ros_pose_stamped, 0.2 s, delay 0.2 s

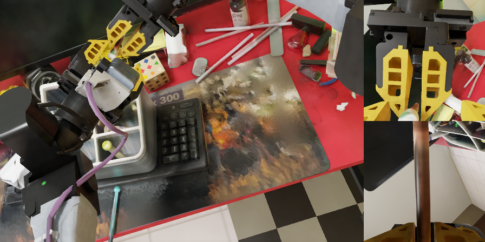R 345 172 282, -21 89 -41, -49 -46 -74, 10. L 308 173 291, 77 -64 -8, -49 -51 -71, 49. Camera -110 45 735, 53 11 -84, -21 -94 -26
right_pose: {position: {x: 0.3450, y: 0.1716, z: 0.2817}, orientation: {x: -0.825, y: 0.161, z: 0.224, w: 0.494}}
right_gripper: {position: 0.0099}
left_pose: {position: {x: 0.3083, y: 0.1730, z: 0.2907}, orientation: {x: -0.541, y: 0.496, z: -0.679, w: 0.032}}
left_gripper: {position: 0.0487}

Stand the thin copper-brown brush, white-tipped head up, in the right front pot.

right_pose: {position: {x: 0.3453, y: 0.1718, z: 0.2819}, orientation: {x: -0.824, y: 0.160, z: 0.224, w: 0.495}}
right_gripper: {position: 0.0000}
left_pose: {position: {x: 0.3136, y: 0.1787, z: 0.2953}, orientation: {x: -0.552, y: 0.479, z: -0.681, w: 0.044}}
left_gripper: {position: 0.0493}
